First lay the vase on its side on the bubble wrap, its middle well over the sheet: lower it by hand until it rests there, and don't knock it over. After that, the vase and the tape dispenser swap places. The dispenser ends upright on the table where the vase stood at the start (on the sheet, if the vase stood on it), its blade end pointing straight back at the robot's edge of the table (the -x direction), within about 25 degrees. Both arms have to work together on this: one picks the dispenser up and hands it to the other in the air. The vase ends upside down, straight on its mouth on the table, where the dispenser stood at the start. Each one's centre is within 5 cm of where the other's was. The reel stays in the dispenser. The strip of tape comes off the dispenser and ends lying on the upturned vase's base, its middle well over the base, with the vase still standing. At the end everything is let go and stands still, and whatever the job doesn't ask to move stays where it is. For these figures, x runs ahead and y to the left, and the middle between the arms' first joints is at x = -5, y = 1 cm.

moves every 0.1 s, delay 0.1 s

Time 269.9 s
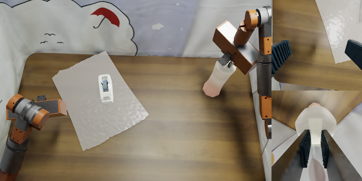C566 R583711374514598515442496581015e599685306 L423731330496597524599500514088e405715263

R500504500
R500504500
R500503500
R500504500
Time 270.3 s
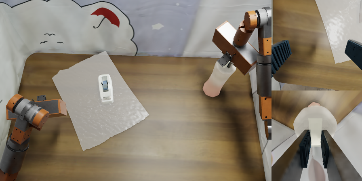C566 R583712374514598515442496581015e599686306 L423731330496597524599500514088e405715263

R500504500
R500504500
R500504500
R500504500
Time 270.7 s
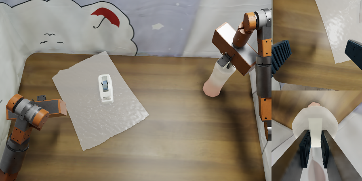C566 R583713374514598515442496581015e599686305 L423731330496597524599500514088e405715263

R500500500
R500500500
R500500500
R500499500
hold
R500500500500500500518
R500500500500500500518
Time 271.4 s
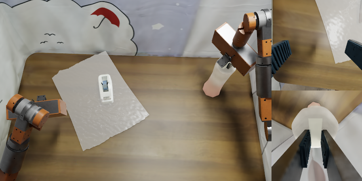C566 R583713374514598516442496581022e599687305 L423731330496597524599500514088e405715263

R500500500500500500510
hold
hold
hold
